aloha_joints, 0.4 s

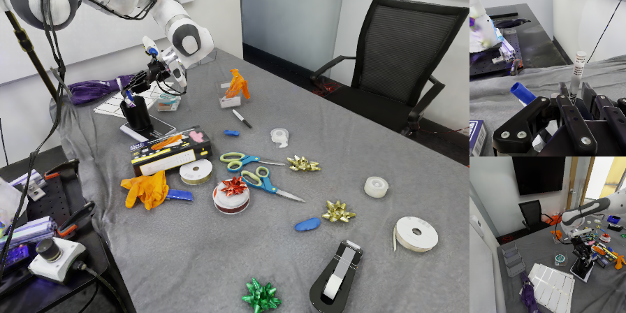R joints 5 56 8 -72 21 64 28, 441 207 158, -91 22 -34, 26 96 -8, 26. Camera 283 -725 590, 39 64 -66, 82 -57 -7
[0.089, 0.982, 0.141, -1.264, 0.364, 1.125, 0.492, 0.29]

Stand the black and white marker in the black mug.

[0.081, 1.022, 0.137, -1.153, 0.367, 1.060, 0.516, 0.29]
